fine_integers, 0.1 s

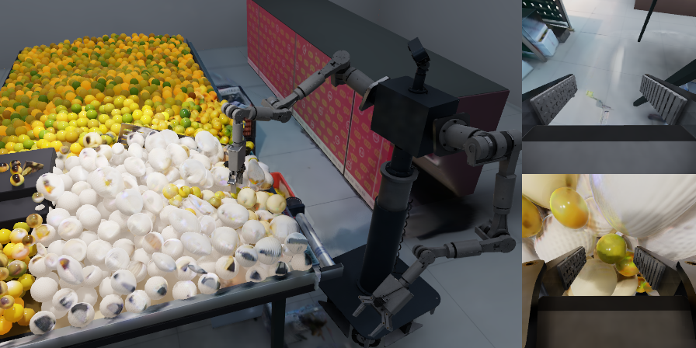R 683 -235 118, 6 1 -100, -72 -69 -5, 66. L 535 438 -96, 75 0 -66, 2 -100 2, 81. Base. Head -37 34. Camera 1273 1059 1150, -40 -72 -56, -88 48 0
68267,-23513,11828,-28586,12132,-820,6592,53548,43794,-9620,28462,358,12959,8060,0,0,0,-6505,6000

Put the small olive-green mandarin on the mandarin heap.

68392,-23473,10673,-28577,12121,-853,6854,53551,43792,-9620,28456,339,12961,8060,0,0,2,-6485,5999
